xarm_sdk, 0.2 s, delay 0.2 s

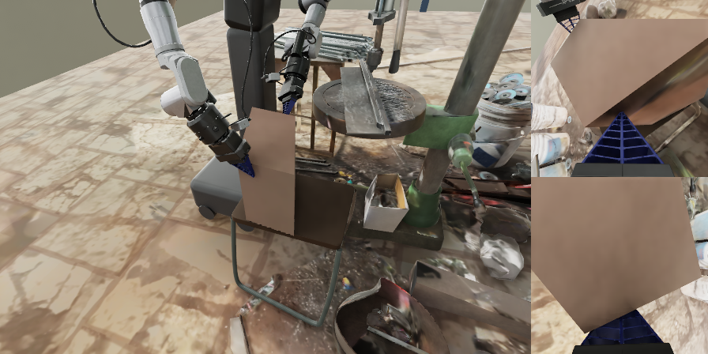R 167 -523 -26, 48 25 -84, 88 -15 45, 0. L 152 -219 -3, -2 -79 -62, -70 45 -55, 0. Camera 490 -1086 498, -34 69 -64, 91 40 -6
right.set_servo_cartesian([167.3, -523.1, -26.0, 151.9, -16.8, 88.9])
right.set_gripper_position(0)
left.set_servo_cartesian([151.9, -219.5, -3.0, -138.2, -33.8, -149.3])
left.set_gripper_position(0)

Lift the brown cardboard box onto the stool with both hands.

right.set_servo_cartesian([169.6, -493.2, -34.8, 151.4, -20.6, 90.6])
left.set_servo_cartesian([145.8, -245.1, 12.8, -133.0, -35.1, -153.4])
